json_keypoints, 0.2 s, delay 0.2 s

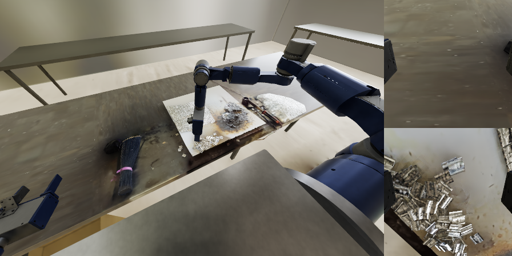R 464 -228 81, 1 0 -100, 85 -53 1, 85. L 450 398 135, 93 0 -36, -1 -100 -1, 86. Base. Head -25 50. Camera 114 -28 594, 58 -28 -76, -42 -91 0
{"right": {"points": [463.0, -227.6, 201.0, 419.1, -199.9, 80.7, 508.5, -255.9, 81.4]}, "left": {"points": [338.2, 398.3, 177.8, 450.1, 345.2, 134.6, 450.7, 451.2, 135.8]}, "base": [0.0, 0.0, 0.000], "head": [-0.436, 0.871]}

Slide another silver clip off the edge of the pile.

{"right": {"points": [440.6, -204.1, 201.5, 400.0, -170.7, 81.3, 482.3, -237.4, 81.7]}, "left": {"points": [338.2, 398.3, 177.5, 450.1, 345.3, 134.4, 450.6, 451.3, 135.5]}}
